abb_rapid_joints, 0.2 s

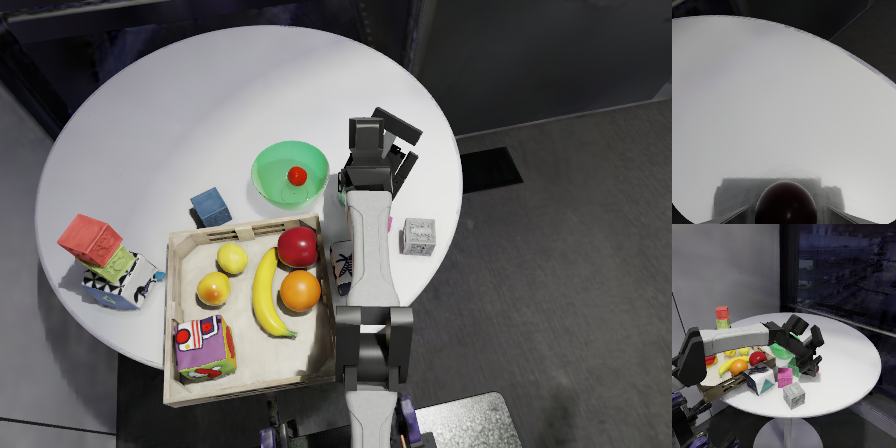R joints -15 158 151 -36 18 26, 635 -205 27, 60 -48 -64, -71 -69 -14, 66. Camera 150 1 766, 47 -12 -88, -25 -97 0
MoveAbsJ [-15.0,158.0,151.3,-35.8,17.9,26.2], vmax, fine, tool0;
g_MoveTo 65.9;

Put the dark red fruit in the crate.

MoveAbsJ [-15.1,158.8,153.5,-37.2,17.6,26.5], vmax, fine, tool0;
g_MoveTo 54.4;
